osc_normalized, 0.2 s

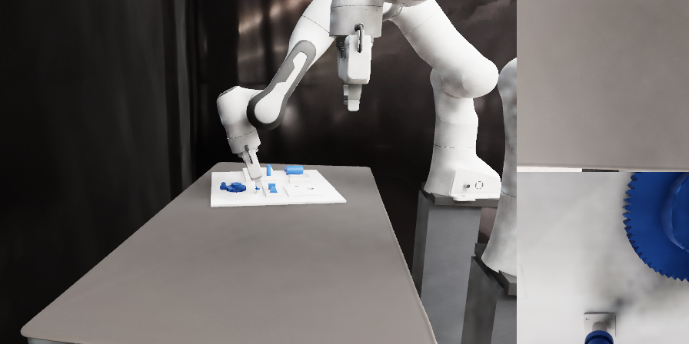R 565 -184 40, -30 -7 -95, 24 -97 0, 15. L 331 255 315, 1 -2 -100, 3 -100 2, 78. Camera 381 1052 374, 14 -96 -23, -99 -15 0

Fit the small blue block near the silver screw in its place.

[0.000, 0.000, 0.000, 0.000, 0.000, 0.000, 0.31, 0.000, 0.000, 0.000, 0.000, 0.000, 0.000, -1.00]
